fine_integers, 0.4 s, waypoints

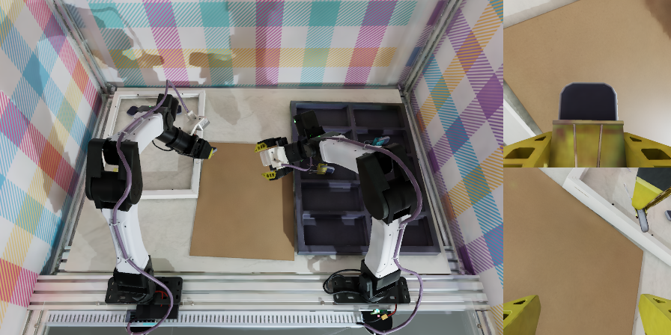R 356 -16 102, 3 85 -53, 81 30 51, 66. L 400 164 84, 7 -59 -81, -49 -73 49, 41. Camera -167 10 960, 51 0 -86, 0 -100 -1
35614,-1605,10234,-11199,-21657,-12144,6584,40031,16421,8431,24584,-6105,2915,4141

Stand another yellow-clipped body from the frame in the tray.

37667,6492,12410,-8058,-22119,-14776,6618,35968,12949,11828,22246,-6330,2041,2939
